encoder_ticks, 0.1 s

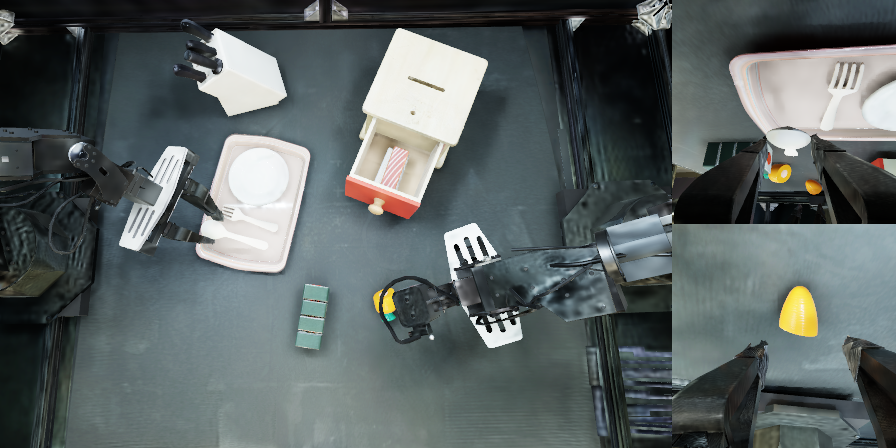R joints 12 2 36 -2 66 -3, -53 -222 68, 8 -25 -96, 96 29 0, 46. L joints 24 -11 58 133 -32 81, 33 176 65, -21 -46 -86, 94 -33 -6, 27. Camera -98 -3 701, 21 -1 -98, -2 -100 1
2183,2066,2452,2028,2803,2019,46,2318,1922,2710,3560,1689,2973,27

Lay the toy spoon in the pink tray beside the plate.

2183,2066,2452,2028,2803,2019,46,2293,2004,2717,3452,1765,3137,0
